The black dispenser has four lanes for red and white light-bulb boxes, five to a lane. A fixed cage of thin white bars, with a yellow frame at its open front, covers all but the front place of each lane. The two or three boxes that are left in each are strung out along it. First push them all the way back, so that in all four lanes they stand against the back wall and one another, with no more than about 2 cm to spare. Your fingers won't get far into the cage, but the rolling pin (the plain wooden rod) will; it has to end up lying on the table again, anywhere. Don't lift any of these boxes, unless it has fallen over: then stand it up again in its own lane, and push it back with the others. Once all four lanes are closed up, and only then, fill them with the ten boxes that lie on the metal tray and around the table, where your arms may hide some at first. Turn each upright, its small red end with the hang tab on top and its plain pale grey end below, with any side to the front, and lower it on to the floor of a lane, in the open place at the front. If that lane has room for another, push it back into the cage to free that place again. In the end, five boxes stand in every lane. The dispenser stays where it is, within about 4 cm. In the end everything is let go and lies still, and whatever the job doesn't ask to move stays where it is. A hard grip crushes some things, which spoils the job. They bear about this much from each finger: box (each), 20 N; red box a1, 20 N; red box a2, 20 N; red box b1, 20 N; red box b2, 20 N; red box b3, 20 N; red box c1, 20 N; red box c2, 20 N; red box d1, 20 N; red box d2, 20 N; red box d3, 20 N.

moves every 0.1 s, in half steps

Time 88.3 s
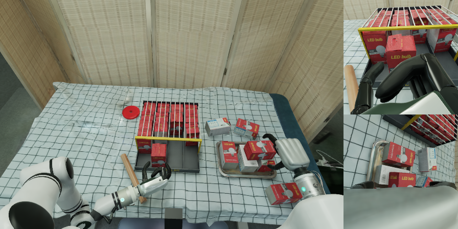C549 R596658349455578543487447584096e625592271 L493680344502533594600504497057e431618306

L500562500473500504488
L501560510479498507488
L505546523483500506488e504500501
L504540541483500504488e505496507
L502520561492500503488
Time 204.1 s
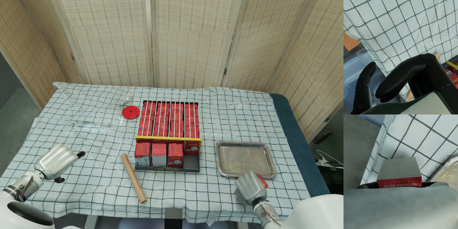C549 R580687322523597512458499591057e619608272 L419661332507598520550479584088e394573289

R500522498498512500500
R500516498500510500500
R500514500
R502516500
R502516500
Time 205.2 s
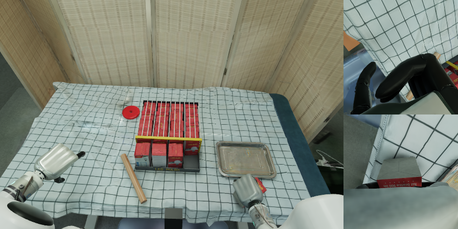C549 R580693322524597510462500593057e616614270 L419661332507598520550479584088e394573289

hold
hold
hold
R500500500500500500521
R500500500500500500521
R500500500500500500510
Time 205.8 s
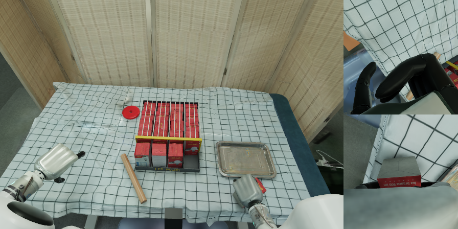C549 R580693322524597510463500593067e616613270 L419661332507598520550479584088e394573289

hold
hold
hold
R496470499500498502517
R492438497499498504517
R506446503498494518511
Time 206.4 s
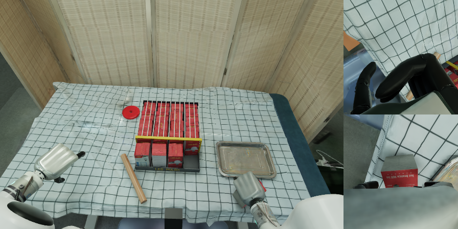C549 R579686322519598510462498592080e618608271 L419661332507598520550479584088e394573289

R518472504496490532505
R545484512492486529505
R558488520490486527500
R565486527489490521500
R557486524488492514500
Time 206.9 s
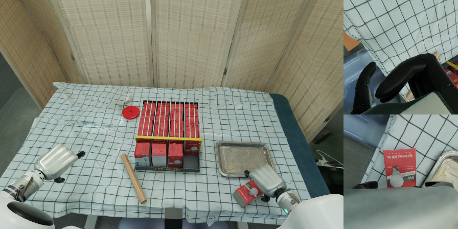C549 R588682326487599501457494590082e625586278 L419661332507598520550479584088e394573289

R545486522490492511500
R530492514495494505500
R523494511495496505500
R519494511490496511500
R522492513493496507500
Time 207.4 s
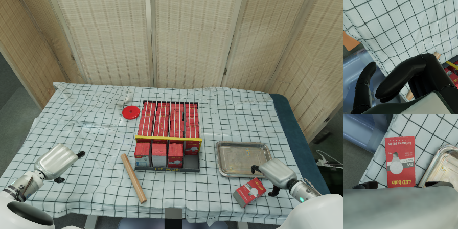C549 R594680329476597493455495589082e624578282 L419661332507598520550479584088e394573289

R519494511495496503500
R515496508495496505500
R515496510495496505500
R515498510486494514500
R511502508479492523500
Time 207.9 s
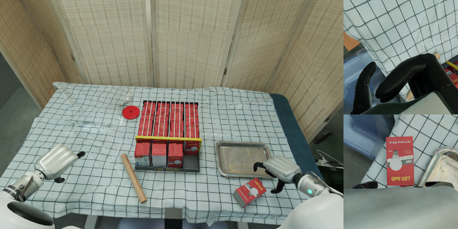C549 R596679331464592483454498589082e623576286 L419661332507598520550479584088e394573289

R515502508489492509500
R505502505
hold
hold
hold
R490522499
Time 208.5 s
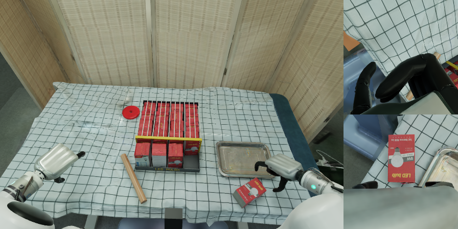C549 R598680332463591479451500587082e622577288 L419661332507598520550479584088e394573289

R484544498
R483554494
R487554492
R491540495
R495526495
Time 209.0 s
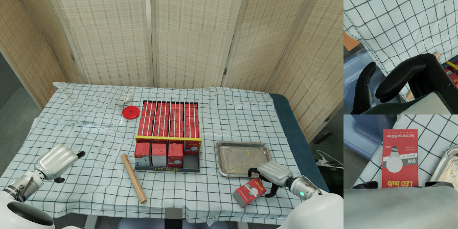C549 R594691330463591479451500587082e621587288 L419661332507598520550479584088e394573289

R498510500500502500494
R500504500500502500494
R500500500500502500488
R500500500500502500488
R500500500500500500488
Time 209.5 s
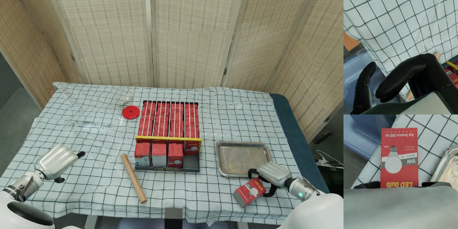C549 R594692330463591480451500587069e621588287 L419661332507598520550479584088e394573289

R502500500500500500488
R502500500500500500488
R500500500500500500488
R500500500500500500488
R500500500500500500488
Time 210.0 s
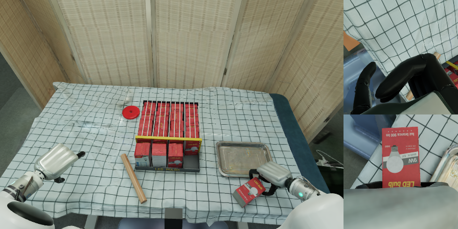C549 R594692331463591479451500587056e621588287 L419661332507598520550479584088e394573289

R500500500500500500494
R500500500500500500494
R498472500506498499494
R496444499510496497504
R490440503521492493500
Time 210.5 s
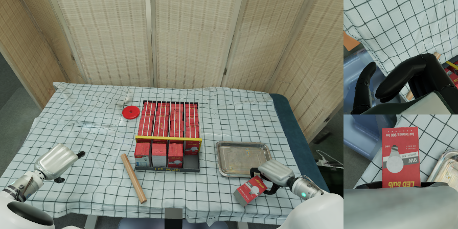C549 R593686330466593484449496586056e622584286 L419661332507598520550479584088e394573289

R483452504530488490500
R470462498531486492500
R466466499534486491500
R454470498532486490500
R450474499532488490500
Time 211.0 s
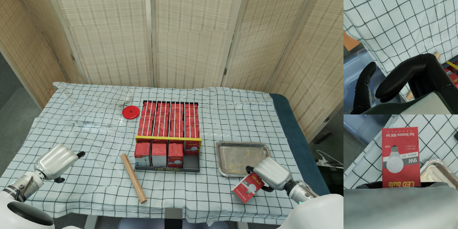C549 R586677330479597508436480574056e624585281 L419661332507598520550479584088e394573289

R446476498532486490500
R442478496530486490500
R436480495530486488500
R434482495532486488500
R430484492532486490500
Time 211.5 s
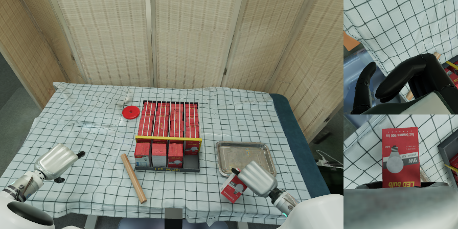C549 R572672330489593534424470557056e623594277 L419661332507598520550479584088e394573289

R430486492530488490500
R430488494530488490500
R428486494532486490500
R432488497532486488500
R432490497530486488500
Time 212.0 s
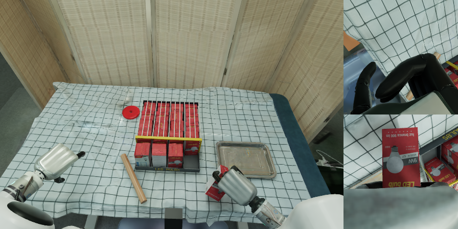C549 R555669328495581559414467538056e619606275 L419661332507598520550479584088e394573289

R434492499530486488500
R435494501532486486500
R438494508532486486500
R440494510530486486500
R447494517530486484500
